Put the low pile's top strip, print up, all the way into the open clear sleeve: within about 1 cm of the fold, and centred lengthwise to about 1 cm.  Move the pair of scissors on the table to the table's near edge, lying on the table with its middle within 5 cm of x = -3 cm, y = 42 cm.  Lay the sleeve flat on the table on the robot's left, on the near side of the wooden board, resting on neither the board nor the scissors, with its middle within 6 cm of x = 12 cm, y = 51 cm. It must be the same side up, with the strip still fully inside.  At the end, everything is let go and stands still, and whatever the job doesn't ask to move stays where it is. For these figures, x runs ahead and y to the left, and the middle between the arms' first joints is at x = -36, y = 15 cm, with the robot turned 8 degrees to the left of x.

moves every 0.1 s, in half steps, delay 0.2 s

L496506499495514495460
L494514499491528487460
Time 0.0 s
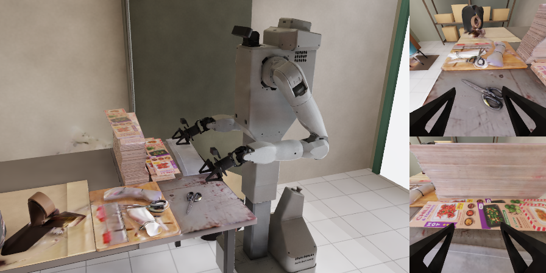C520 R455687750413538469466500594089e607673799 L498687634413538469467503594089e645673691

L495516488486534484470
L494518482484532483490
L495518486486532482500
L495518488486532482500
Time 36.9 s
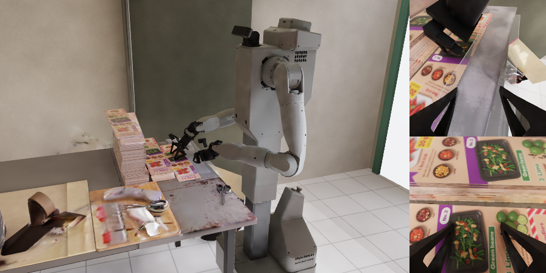C520 R449718766439577479466499594089e574669836 L491717751448561560579507561079e607680653

R464474489505500489500 L523514508500504494500
R454464493502502499500 L523514508500504494500
R463464493497504505500e466498506 L523514508500504494500
R471466491494504509500e476494513 L523514508500504494500
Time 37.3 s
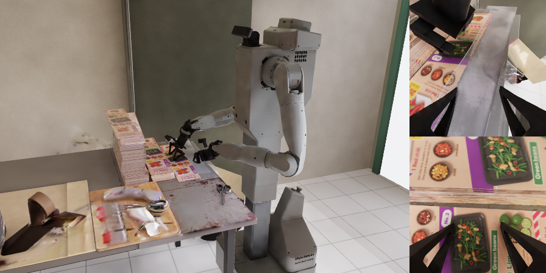C520 R448719765449584483465498594089e567670835 L491717751448561560579507561079e607680653

R474470497498500510500 L523514508500504494500
R468466502497502512500 L523514508500504494500
R472468497495504511500 L523514508500504494500
R481478495496502507500 L523514508500504494500
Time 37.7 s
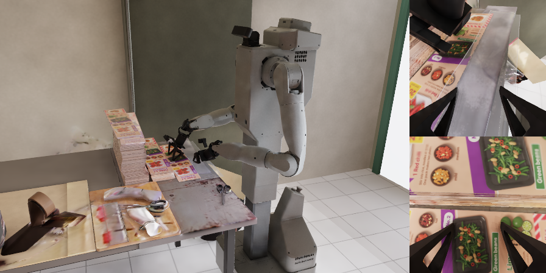C520 R447719765449584482466500594089e564670835 L491717751448561560579507561079e607680653

R489486495 L523514508500504494500
R494492499 L523514508500504494500
R496496499 L523514508500504494500
R498498500 L523514508500504494500
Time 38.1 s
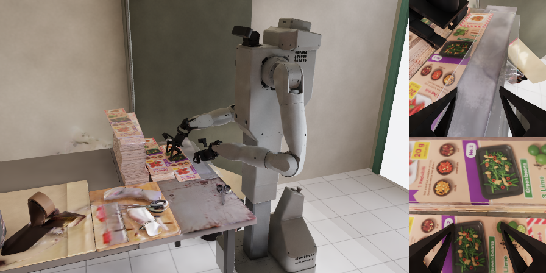C520 R445716764447582481467500594089e564670835 L491717751448561560579507561079e607680653

L523514508500504494500
L523514508500504494500
L523514508500504494500
R500484500500498500460 L504514501500504494500
R500468502500494500460 L484514496500504494500
R498472501500480498460e448450575 L469516490
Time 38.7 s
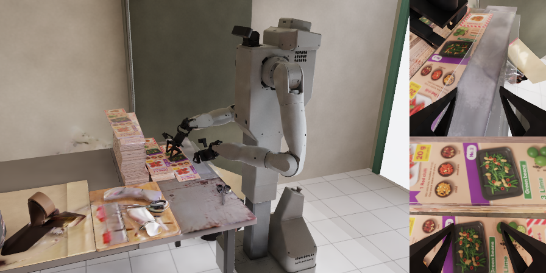C520 R445715764446582481466500594075e563669837 L491717751448561560579507561079e606680653

R497488503501466496460e416418611 L454516484499498498500
R498498510501456494461e395392628 L448516477496496499500
R494496515501450494477e383376629 L449518475496494499500
R494496515502444492500e374364623 L445518472494494499500
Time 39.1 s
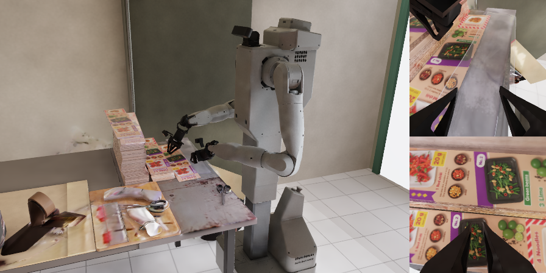C520 R446712762451583473455502589003e556663845 L485717751451560563581504559079e601680654

R496496516502440492500e369354611 L446518470494494499500
R495494519502436492500e368352599 L452518471494496499500
R494494523504434493500e371354585 L460518471494496499500
R491492529504432493500e379362568 L463518474494496499500
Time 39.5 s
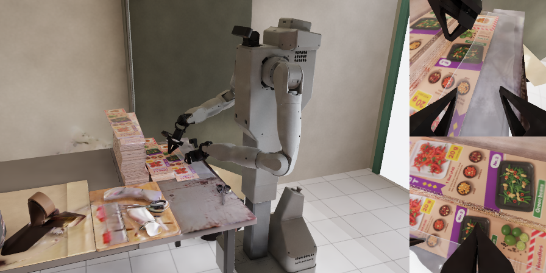C520 R446712761460583461437506577000e543650858 L476717748450560563580503560079e595680655

R488490532504432493500e390376551 L463518474494496499500
R485488535504434493500e404396536 L494518484494498499500
R481486532503438495500e421420519 L526518496494500499500
R481486526503442495500e434444506 L548518504
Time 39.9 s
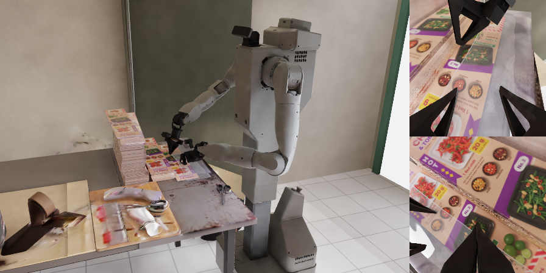C520 R448712761479584451416510553000e529636865 L471717746450560562580504561079e592680655

R482488520503446495500e443462496 L563518512497504497500
R484488513501448496500e452478488 L571516520499508496500
R485488511501452496500 L574516527500508494500
R483488508499458498500 L553502526501506494500e528502505
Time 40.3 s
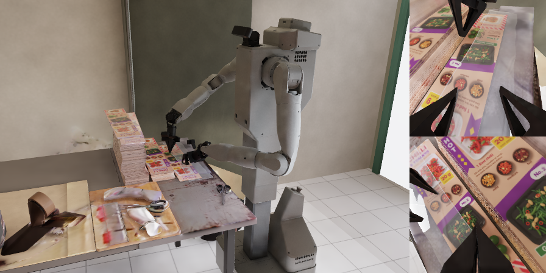C520 R448711764500585447403514521000e519628865 L477717746448561560579508561079e596680654

R483488502499462498500 L530486526502506492500
R490494498499462498500 L521462524501506494500
R493496496499464496500 L514440520503504497500
R491494496499464496500 L516448543503502513500
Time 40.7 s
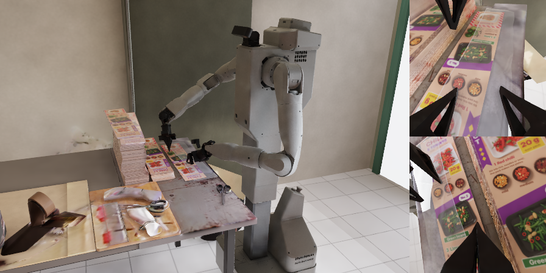C520 R447710766519585450402517491000e512628862 L483717747451565559580505560080e600680654

R490494498499464498500 L517460564501498529500
R496504476498480500500 L530474584500498531500
R500506475e494520482 L522470568506502518500e518506527
R504506484e502514490 L498462539508502510500e489500501
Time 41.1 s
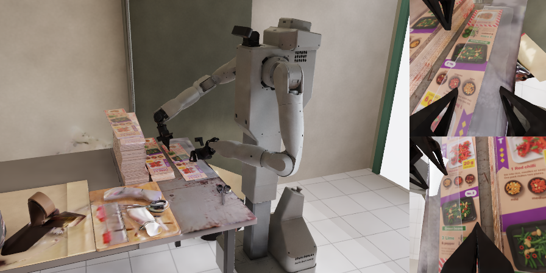C520 R445709766532584456407519469000e508630857 L489717753445563554578515561080e602680655

R509508498e502506499 L482464512506502508500e472496481
R511512488 L486466521502498517500
R507508489e500508494 L490466524504500517500e488500497
R506506493e499506496 L498466531507504512500e480498489
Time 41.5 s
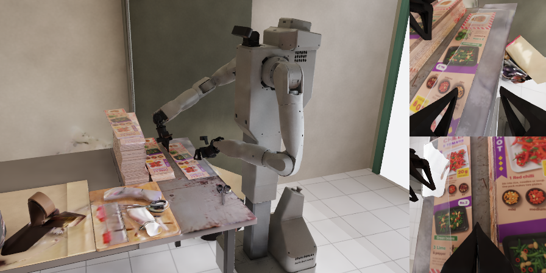C520 R446710763532583455407519469000e507632854 L490717756443562553576518562080e604681656

R504506493 L497466528506504510500
R509514482 L482466512503500511500
R511518472 L483466510506500510500
R515518467 L486466513506500508500
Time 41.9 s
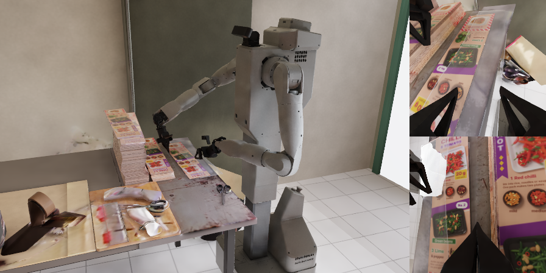C520 R446711761532584455407519469000e507633853 L493717760442560554577519561080e602680655

R511512480 L484466513506502508500
R506508485 L484466513506502508500
R506510485 L484464513506500508500
R507510487 L489470512506500508500
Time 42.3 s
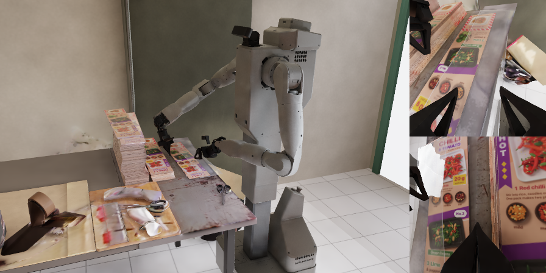C520 R449714756532583455407519468000e506636851 L493717760442560554577519561080e602680655

R508510485 L492478508505500505500
R508510485 L496488507
R508510485 L497492505
R505510487 L498494501
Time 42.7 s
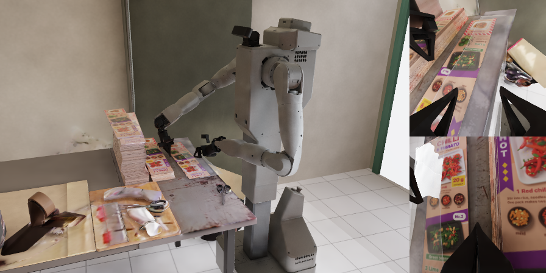C520 R450715754532583455407519469000e506637850 L492714761440558556576519562080e602680655

R504506493 L498496500
R502504499
hold
hold
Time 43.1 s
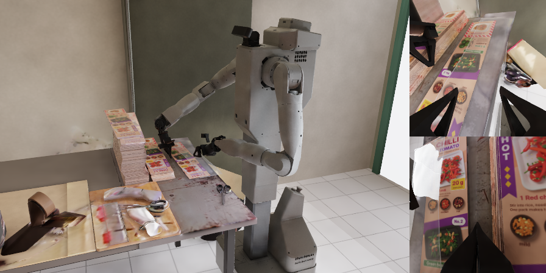C520 R450716752532583455407519469000e506638849 L491713761440557556576519562080e601680655

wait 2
Re500500500 Le488498489
Re500500500 Le478494480
Re500502500 Le473494475
R511510499 L501508513498496500500
R511510499e504502501 L504508516e487500503
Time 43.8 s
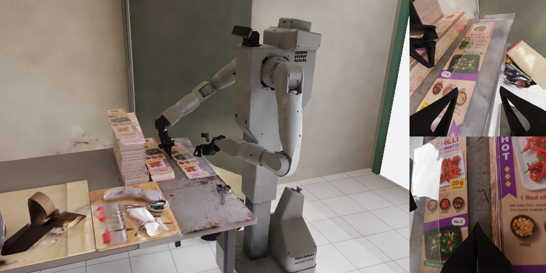C520 R450716752532583455407519469000e506638849 L491713762440557556576520562080e600680654

R508506500e502502500 L508504518e477498492
Re500500500 L510504511e470492478
R511508499 L498506514498496501500
R511508499e506502501 L496506507498494501500e482498498
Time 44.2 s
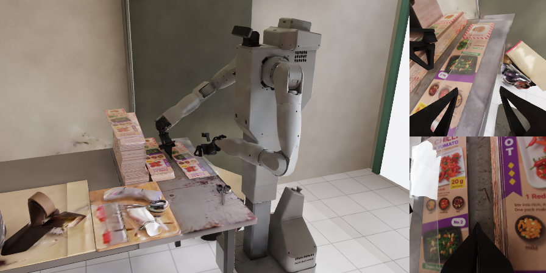C520 R451718752532584456407519469000e507638849 L493713765440557556576518563080e597680653

R511506499e504502501 L506508510e478496490
R506502500e502502500 L512506511e472492481
R504506499 L502506517500496500500
R504508499e502504499 L496506509e479498501
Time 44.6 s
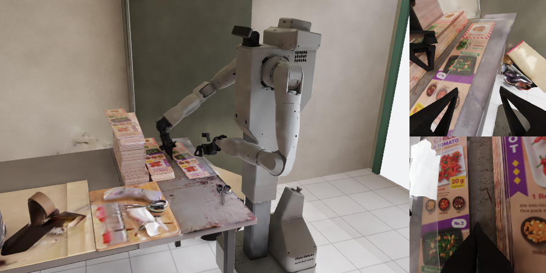C520 R452719752532584456407519469000e507639849 L493714767439557555574519564080e594679652

R504504499e500502498 L503508511e473496491
Re500502498 L510504511e468492481
R503508497 L500506515498496500500
R504510499 L497516512498494501500
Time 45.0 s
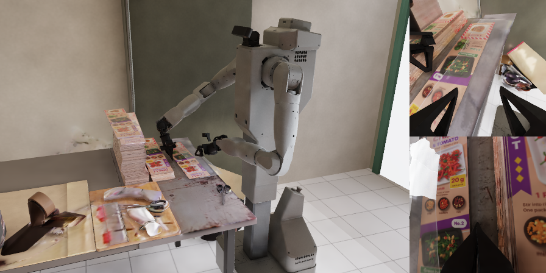C520 R453719753532584456407519469000e508639849 L493715769438557554573519565080e591679652

R503506497 L505528512
L506524508
L495516497
R514498503 L490514491
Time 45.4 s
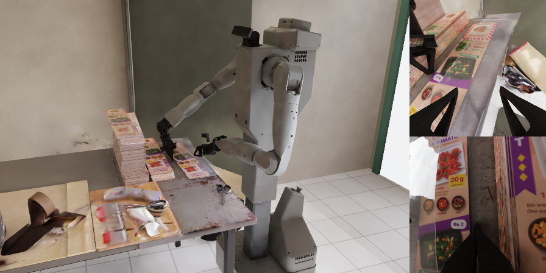C520 R453721752532584456407519469000e508639849 L491716770435555552571520567080e589679653

R525498508 L488514491
R536500513 L490514489
R530500522 L496514491
R528500521 L503512497
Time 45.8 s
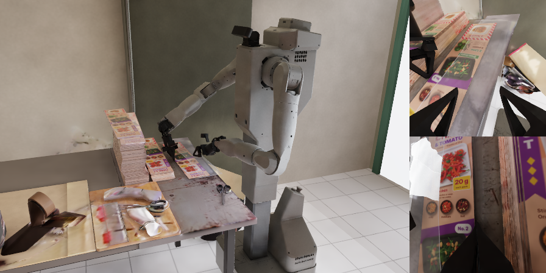C520 R457721752532583455407519468000e509639851 L489716770435555553572520567080e588679653

R528500519 L505512497
R530498518 L503510497
R538500522 L503508497
R536502521 L503508497
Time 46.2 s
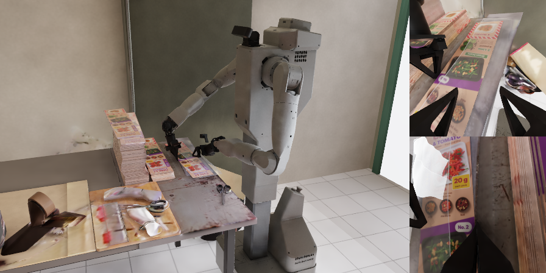C520 R462720756531584455407518469000e513636856 L489717769435556552571520567080e587679653

R530502518 L503508497
R522502512 L503506497
R522502512 L503506497
R520502509 L502506499
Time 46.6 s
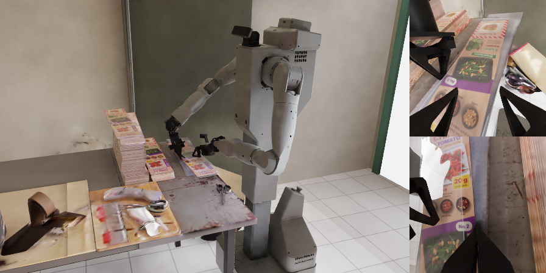C520 R466720758531584455407518469000e515634859 L489717769435556552571520567080e587679653

R518504509 L502506499
R522504510 L500504498
R526504511 L499504496
R524504510 L499504496
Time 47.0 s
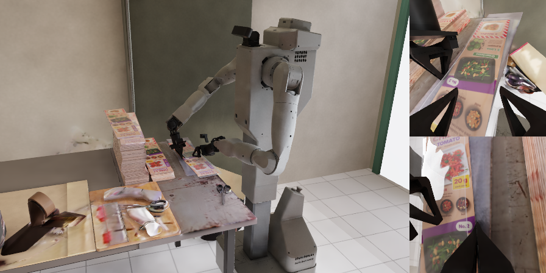C520 R467720759530584454406516469000e515632860 L489717770436556552571520567080e587679653

R528504511502498492500 L499504496
R532504512502498492500 L499504496
R532504512501496494500 L497504495
R531506510502496492500 L496504493
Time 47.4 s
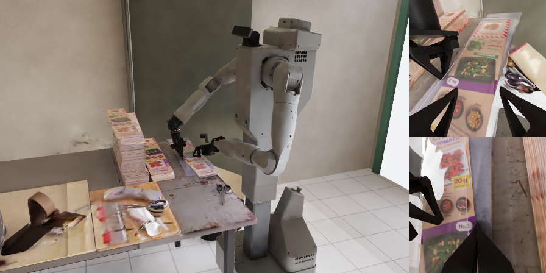C520 R467720760528584454406515470000e516632861 L489717770436556553572519567080e587679653

R527506507502496492500 L496504493
R525506506502498492500 L496504493
R525506506502498492500 L494502492
R525506506502498492500 L494502492
R523506506502498492500 L496504493
R519506505501498494500 L494504492
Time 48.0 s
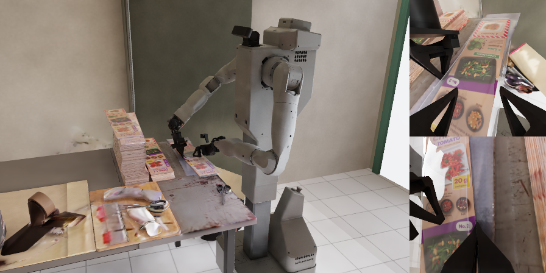C520 R468720760529584454406515470000e516631862 L490717770437556553572518567080e587679653

R516504502 L492502492
R514504502 L492502490
R514504502 L492504490
R514504503 L492504490
R514504502 L492504490
R512504503 L492504490
R512504503 L490502489
R512504503 L492504490
R510504501 L492502490
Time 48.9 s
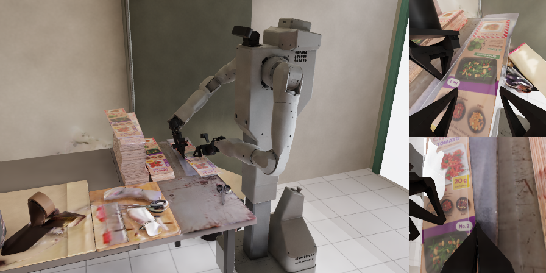C520 R470720761530584455406517469000e517631862 L490717771437556554573518566080e587679653

R510504501 L490504489
R510504501 L490502489
R510504502 L490502489
R510504502 L492504490
R510504502 L492504490
R510504502 L492504490
R510504501 L490502489
R510502501 L490504489
R508504500 L490502489
R508504500 L492502490
R514502503 L492504490
R519502507 L492504490
R519504505 L490504489
R519504507 L489502487
R521504507 L487502486
R519504507 L487504486
R513504505 L487504484
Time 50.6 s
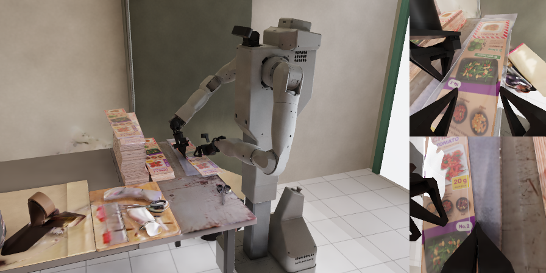C520 R472720761530584454406517469000e518630863 L491717771438556554573517566080e587679653

R507504504 L487504484
R507504504 L486504484
R507504504 L486504484496496501500
R507504504 L487504484496496501500
R507504504 L487504484495496503500
R507504504 L486504484495496503500
R507504504 L486504484495496503500
R507502504 L487504484495496503500
R507504504 L487504484495496503500
R507504504 L486504484
R505504503 L487504484
R505504503 L487504484495496503500
R507504504 L492492490
R507504504 L495478495495496503500
R505504503 L508474502496506507500
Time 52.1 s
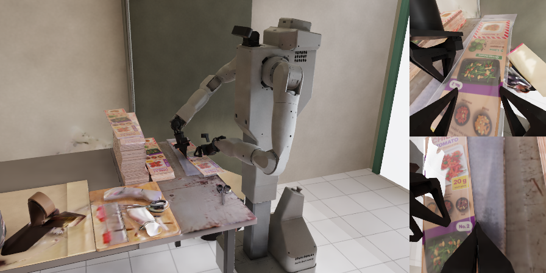C520 R473720762531584454407517469000e518629864 L491717771438557554573517566080e587679652

R498502501 L517472513498516514500
R488502499 L526470521499524518500
R480500499500502506500 L527470523500524516500
R482500499 L519472521503520513500
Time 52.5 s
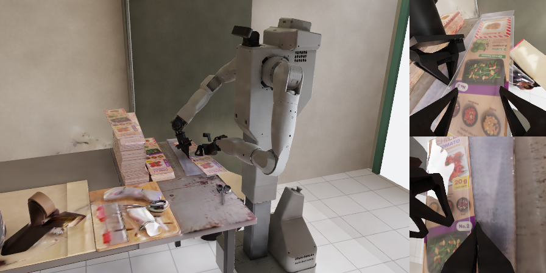C520 R477720762535582455408521467000e518629864 L494716771438556555576526559080e586678649

R482500499 L514480520504516509500
R484500500 L512486519504512509500
R484500500 L508486518504510507500
R487502501 L506492516505506503500
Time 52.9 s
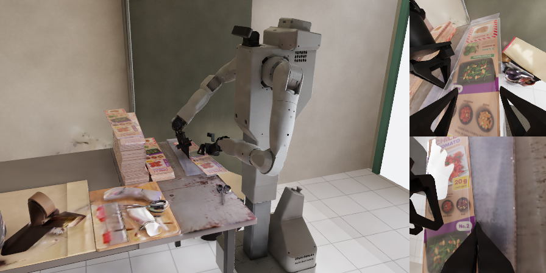C520 R477720762535582455408521467000e518629864 L497715773440553560580533551080e583676645

R487502501 L505498514506504501500
R487502503 L507504514
R487500503 L505508512
R487500501 L508508510
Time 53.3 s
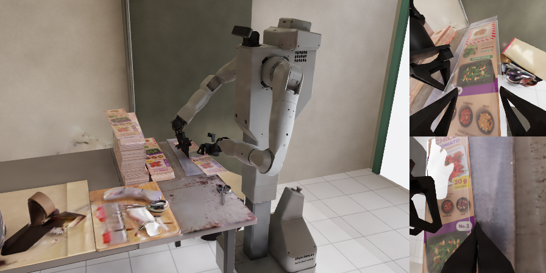C520 R476720762534583455408521467000e518629864 L497715773440550562580534550080e582675645

R490500499 L510506511
R492500500 L510506509
R492500500 L510506511
R492500500 L510506509
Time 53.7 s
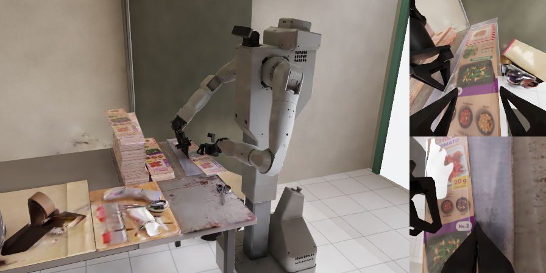C520 R476720762534583455408520468000e518629864 L496715773440550562580534550080e582675645

R492500500 L510506509
R492500500 L510506509
R492500500 L510506509
R492500500 L510506509
R492500500 L510506509
R492500500 L510506509
R492500500 L510506509
R492500500 L510506509
R492500500 L510506509
R492500500 L507500506
R492500500 L503492503
R492500500 L502482500
R491500502 L500472500
R491500502 L500458502
R492500500 L502444509
R494500500 L512446519506508501500
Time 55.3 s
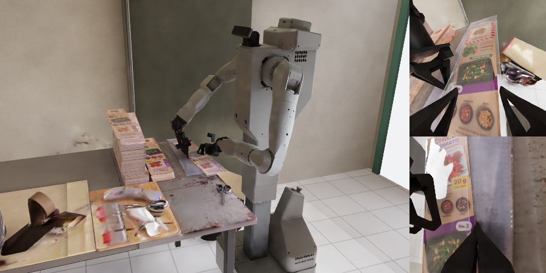C520 R476720762534583455408520468000e518629864 L497715772441553561581533549080e581675644

R494500500 L521454530508512502500
L521466530507512504500
L514472524507508504500
L513470522507506504500
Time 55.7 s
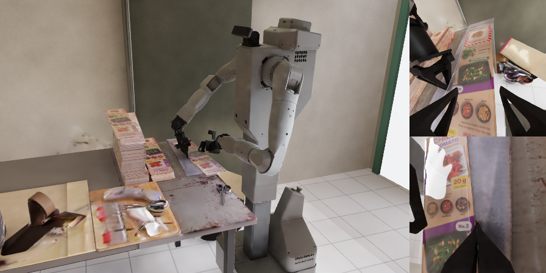C520 R475720762533583455407519468000e518629864 L500711773444554563583532546080e580674643

L513468524507508504500
L516466527507508504500
L516468525507508504500
L514466524508508502500
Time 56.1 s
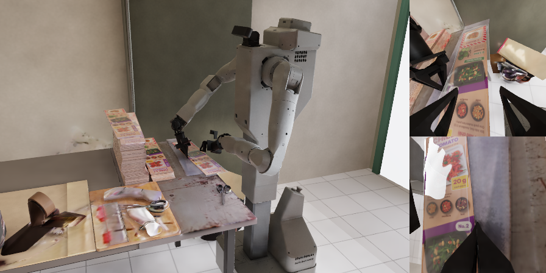C520 R475720762533583455407519468000e518629864 L503711774446554564584533543080e580674642

L513468524508508502500
L507468520507506504500
L506472518507504504500
L504472517507504504500
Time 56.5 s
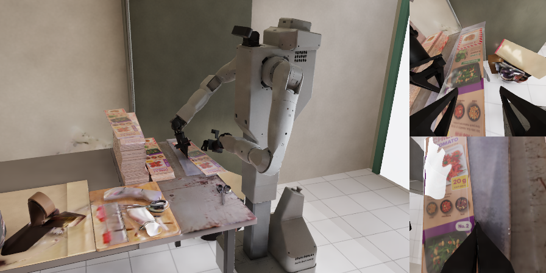C520 R475720762533583455407519468000e518629864 L504710775448554566585532541080e580674642

L504472517507504504500
L504472517508504502500
L504472517508504502500
L501478513505502503500
L500488508
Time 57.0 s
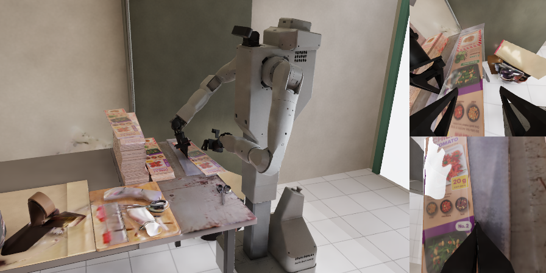C520 R475720762532583455407519468000e518629864 L505709776448553567586532540080e580674642

L500492506
L501494504
L499496504
hold
